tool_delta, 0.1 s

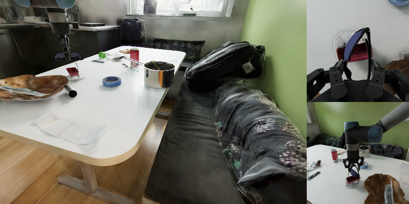R -437 200 792, 0 100 0, 40 0 -91, 51. Camera 330, 2 50 86, 100 -4 0

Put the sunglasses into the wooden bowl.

R472537504501499506460
